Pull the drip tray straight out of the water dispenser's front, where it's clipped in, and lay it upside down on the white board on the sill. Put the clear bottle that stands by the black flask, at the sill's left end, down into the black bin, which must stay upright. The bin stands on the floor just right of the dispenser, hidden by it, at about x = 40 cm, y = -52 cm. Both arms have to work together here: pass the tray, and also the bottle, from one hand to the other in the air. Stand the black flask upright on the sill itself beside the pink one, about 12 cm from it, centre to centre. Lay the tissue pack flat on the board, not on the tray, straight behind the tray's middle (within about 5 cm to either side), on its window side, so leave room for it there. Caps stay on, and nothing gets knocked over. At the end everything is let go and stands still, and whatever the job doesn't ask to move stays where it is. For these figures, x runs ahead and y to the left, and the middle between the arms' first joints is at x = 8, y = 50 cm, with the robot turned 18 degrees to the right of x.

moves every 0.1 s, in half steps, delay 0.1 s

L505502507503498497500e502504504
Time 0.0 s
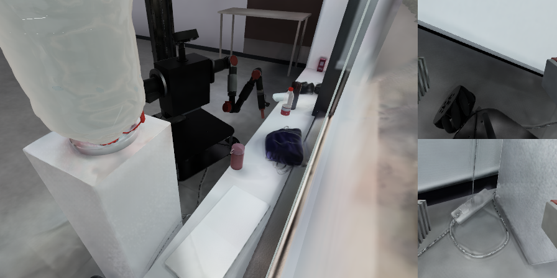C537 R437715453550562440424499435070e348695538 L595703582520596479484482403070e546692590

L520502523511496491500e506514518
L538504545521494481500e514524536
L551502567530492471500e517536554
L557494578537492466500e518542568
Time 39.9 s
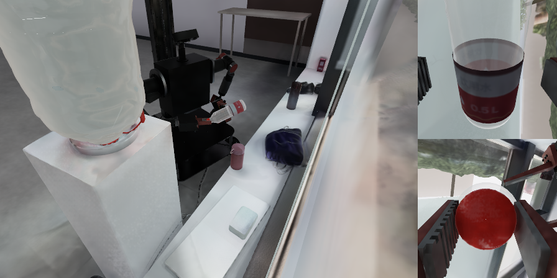C537 R503661500598508520478519596032e424701537 L528655517524450417544582463069e526712645

R440618428487514531490e454524477
R399664400484516544490e429532466
R351688388480518554490e407534458
R298692383479518564490e387530454
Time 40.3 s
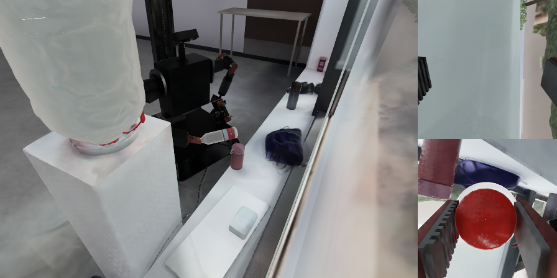C537 R486689483593535508483524596032e413706532 L528655517524450417543582463069e526712645

R251674388480516570490e371522448
R220638400481514568490e361510447
R204594418484510568490e358496450
R210546439488508563490e363482448
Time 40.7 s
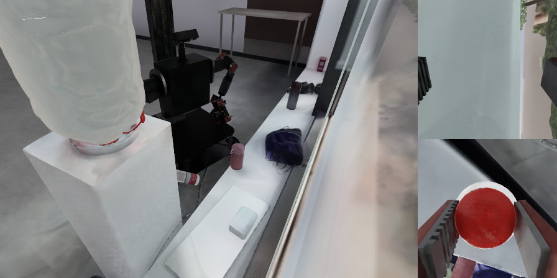C537 R431722461565576492479529593032e386709522 L528655517524450417543582463069e526712645

R233504456489506556490e373470455
R268476470491504548490e388462459
R316462482494504537487e409462467
R369462490495502527487e434468475
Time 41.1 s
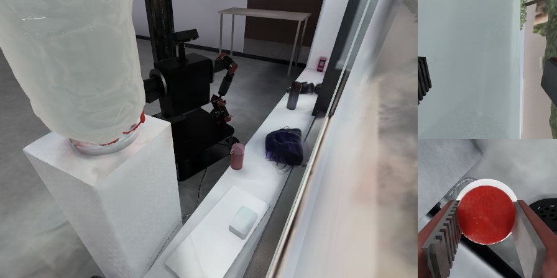C537 R378722452531594483471526592030e362704512 L528655517524450417543582463069e526712645

R427474496497502516487e462480486
R500500500500500500490
R500500500500500500490
R487494500
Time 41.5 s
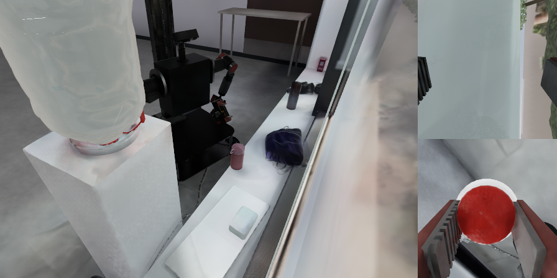C537 R367719451523596482469525592030e355700510 L528655517524450417543582463069e526712645

R493498499
hold
R499500502e500500500
R497498500e497498497
R497498500e497498497
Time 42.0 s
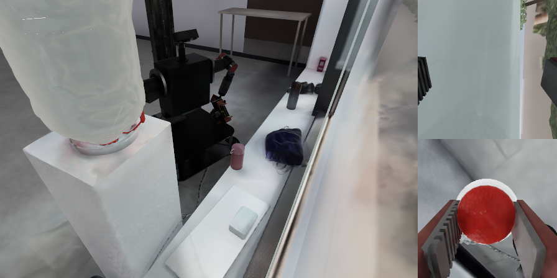C537 R365718451522596481469525592030e354700510 L528655517524450417543582463069e526712645

Re500498497
hold
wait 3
R495498490497502500490e501500493
R484492463491506498490e506500481
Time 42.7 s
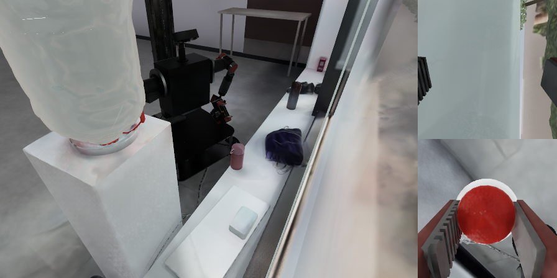C537 R365718451522596481469525592030e354700509 L528655517524450417543582463069e526712645

R469486429484512494490e511500462
R451480397478518492490e519498447
R431476375472524489490e524494431
R413478371471528488490e529490423
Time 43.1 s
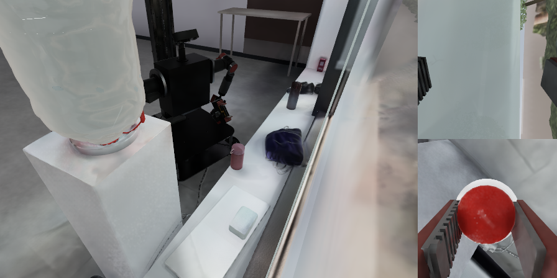C537 R356715434523591466480539590030e357699500 L528655517524450417543582463069e526712645

R400480367469530487490e533482412
R394492378472528487490e533472409
R400508386476526485490e532462407
R419528394480520483490e531454408
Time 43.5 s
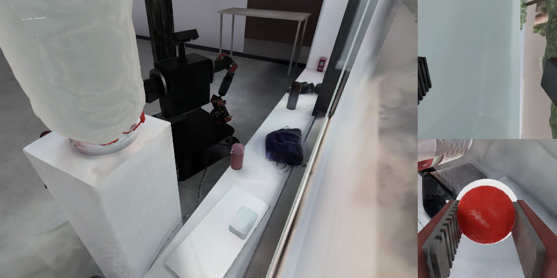C537 R334713407522579443503558581030e364695482 L528655517524450417543582463069e526712645

R445540395480514483490e528444411
R479548395483506483490e525436416
R516546392485498484490e519430422
R552534387483490489490e513430435
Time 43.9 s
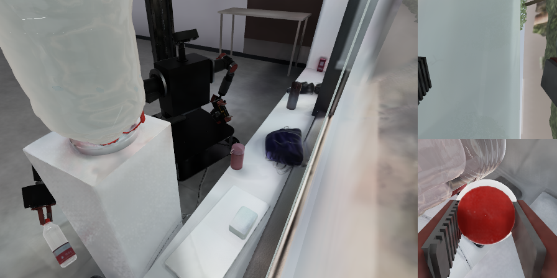C537 R325723384525568432515567573030e369683464 L528655517524450417543582463069e526712645

R576512381481484492490e508430444
R589484381475478495490e501430453
R596456382472478499490e496434462
R592438392472480502490e498444472
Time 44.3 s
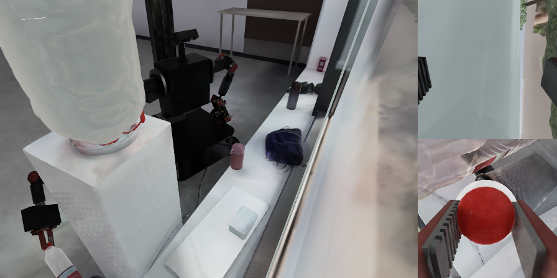C537 R342724359538556426508577563030e371668452 L528655517524450417543582463069e526712645

R581428406473482504490e493452478
R562426424475486505490e492460485
R544438445480490504490e493470489
R523464470489494504490e494484495
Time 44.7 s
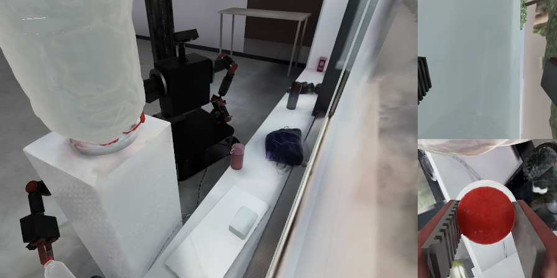C537 R358710341546543422499588547030e370659447 L528655517524450417543582463069e526712645

R509484487e497494497
hold
hold
hold
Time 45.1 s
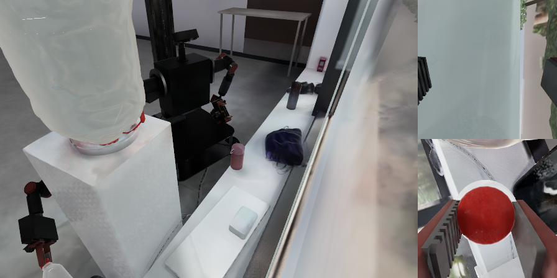C537 R359707338547540422497590544030e370657447 L528655517524450417543582463069e526712645

hold
R503508500e503500500
R511530499505500507490e506502500
R521558497510498516490e513504498
R529578496512494526490e511506499
R535586496512492532490e511508499
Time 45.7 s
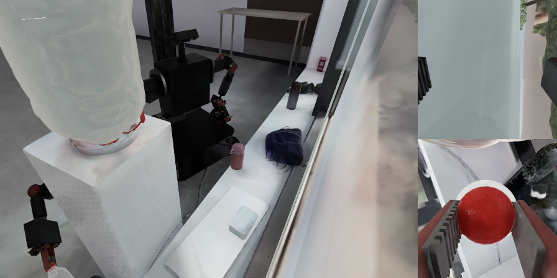C537 R362715337544548424488587548030e371657447 L528655517524450417543582463069e526712645

R536588494510490538490e515508497
R535582493506488542490e515508497
R529570491505486544490e517508499
R527552487501486543490e513508500
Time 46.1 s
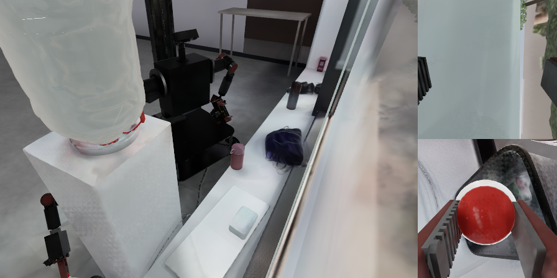C537 R369733336533564431460576552030e375659446 L528655517524450417543582463069e526712645

R521534481493488539490e523508498
R518522482493488533490e517506499
R514512483495492525490e504504501
R508504488495496515490e503502500
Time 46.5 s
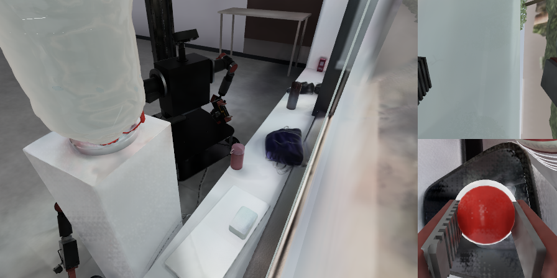C537 R374740332521569431437564544030e378661446 L528655517524450417543582463069e526712645

R504502495498498506490e500500500
hold
hold
hold
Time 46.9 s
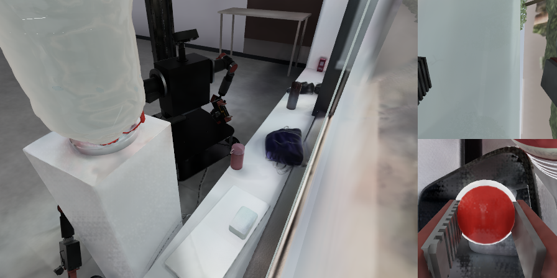C537 R374741331519569430434561543030e378661446 L528655517524450417543582463069e526712645

hold
R500500500500500500540
R500500500500500500540
R500500500500500500533
R499500502500500500520
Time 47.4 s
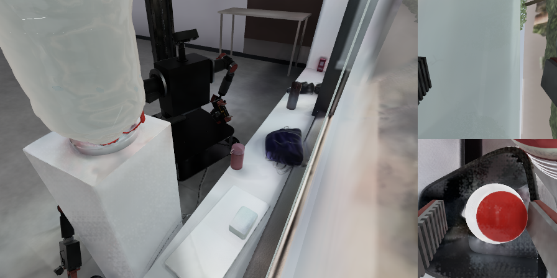C537 R374741331519569430434561543056e378661446 L528655517524450417543582463069e526712645

R500500500500500500508
Re493504502
hold
hold
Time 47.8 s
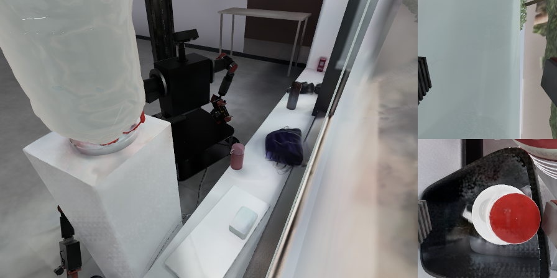C537 R374740331519569430434562543070e378661446 L528655517524450417543582463069e526712645

hold
hold
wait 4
R495498503501500496500e492500501
R480490512502502486500e478500505
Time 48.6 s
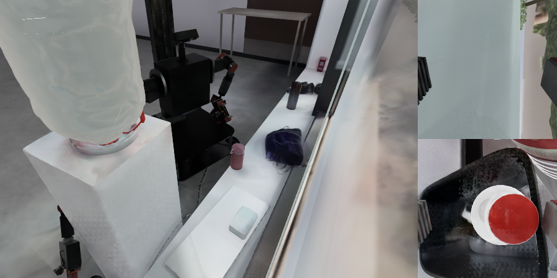C537 R374740331520569430434562543070e377661446 L528655517524450417543582463069e526712645

R459476517501504474500e461500509
R446456520496504465500e449500514
R436434519491504461500e440498517
R429408518485504459500e439496519
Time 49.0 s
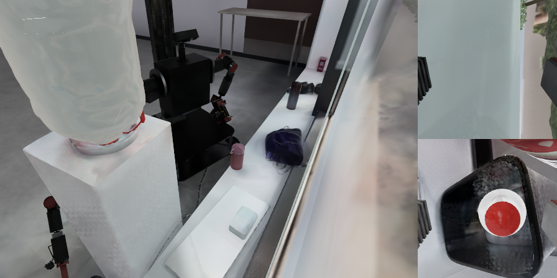C537 R366733335533562429450575543070e369661448 L528655517524450417543582463069e526712645

R425392517479502463500e443492520
R433388517476502469500e452494519
R443406514480502477500e464496517
R462438510486500485500e466498515
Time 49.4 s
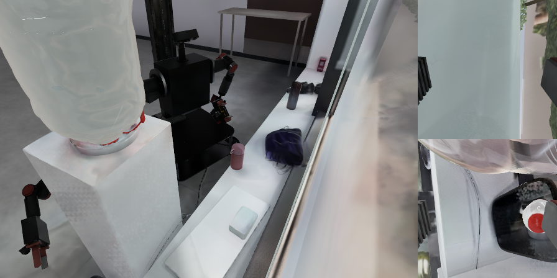C537 R351711338545541420472591531070e358659452 L528655517524450417543582463069e526712645

R485476505494500495500e484496507
R497496500
hold
hold
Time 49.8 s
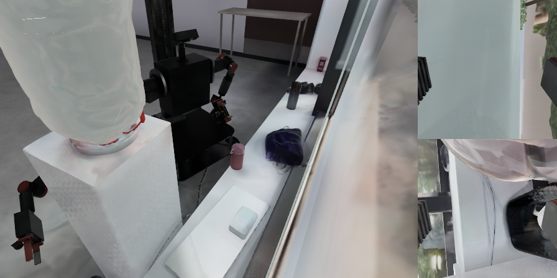C537 R349705339547535419476593526070e355659453 L528655517524450417543582463069e526712645

hold
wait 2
L517500501499498504500e498500499
L566498506494492519500e500500497
L633498516487484536500e502500494
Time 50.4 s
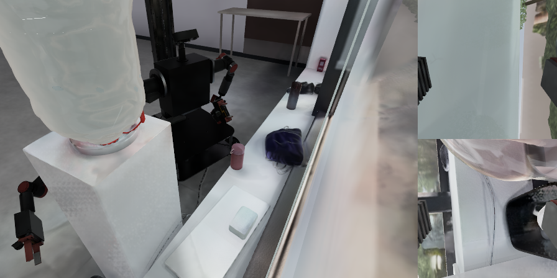C537 R349706339547535419476593526070e355659454 L531655518527450418541583463069e526712645

L689502538480476551500e504500493
L732508567470468563500e502500491
L756518603459462570500e503500490
L758532641449456569500e503500490
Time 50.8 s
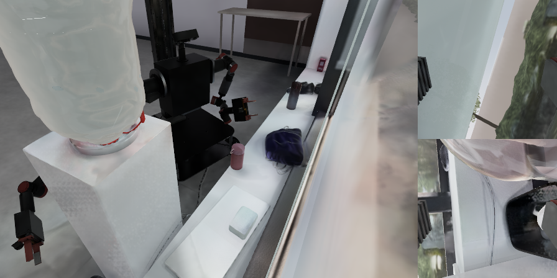C537 R349706339547535419476593526070e355659454 L574656529562455436513586451069e527712644

L748550681439452569500e502498488
L718564710431448565500e501498490
L677576724428446557500e500498487
L632584724426446547500e499498489
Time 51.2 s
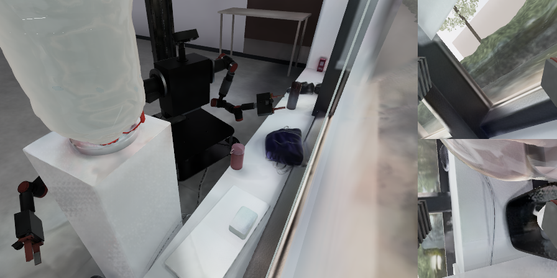C537 R349706339547535419476593526070e355659454 L624668570596476484500556417069e527711642

L589586707432446537500e499498489
L553582682438450529500e499498489
L524570641449460520500e497498492
L508554604463470513500e497498495
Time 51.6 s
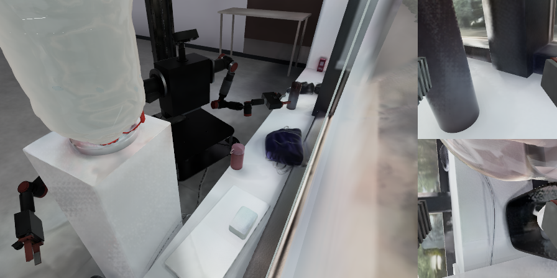C537 R349706339547535419476593526070e355659454 L642685612596504527526512404069e527711640

L502532557478482507500e500500497
L500510521492494503500e501500498
hold
hold
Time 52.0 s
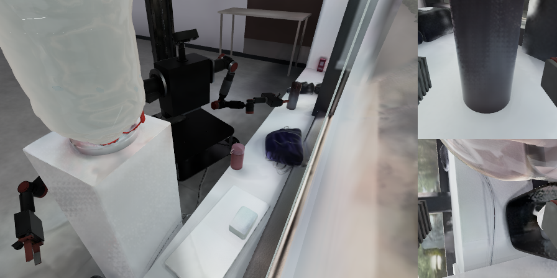C537 R349706339547535419476593526070e355659454 L642691623592514536537500407069e527711639

hold
hold
L504502501
L509502502
L515502505
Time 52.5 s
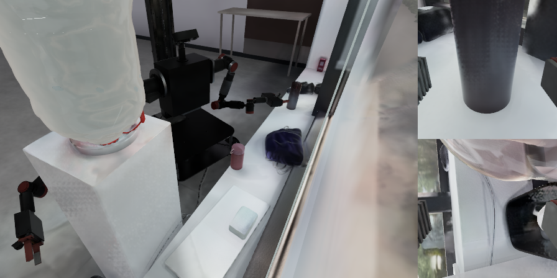C537 R349706339547535419476593526070e355659454 L643691623592514536537500407069e527711639

L519502508
L523504510
L523504510
L523502510
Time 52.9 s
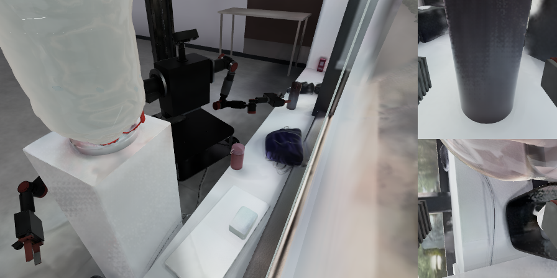C537 R349706339547535419476593526070e355659454 L647692625592514536537500407069e530711640

L523504510
L523504510
L525502508
L525502508
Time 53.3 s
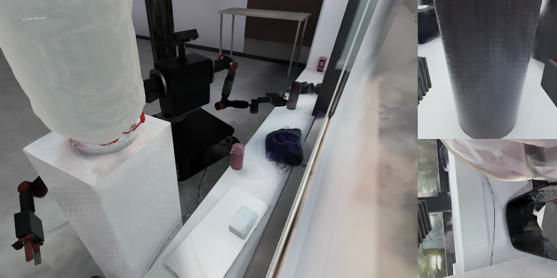C537 R349706339547535419476593526070e355659454 L652693627592514536537500407069e534711641

L523502510
L513502506
L512502505
L516502506
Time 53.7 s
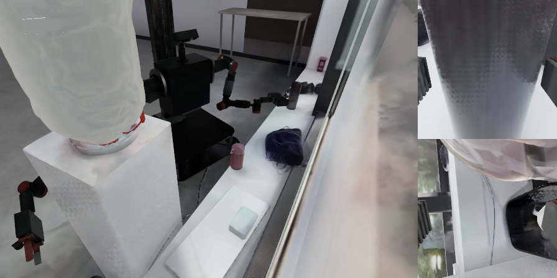C537 R349706339547535419476593526070e355659454 L656694628592514536537500407069e537711642

L510500503
L510500503
L513502506
L512500505
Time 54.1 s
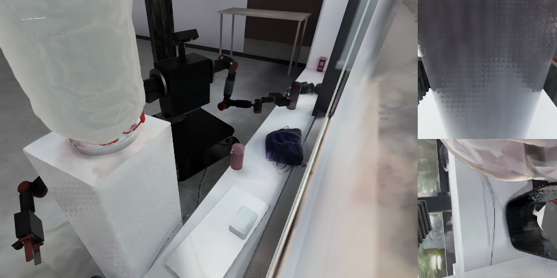C537 R349706339547535419476593526070e355659454 L658694629592514536536500407069e539711643

L509500502
L503500500500500500480
L500500500501500498480
L500500500500500500481
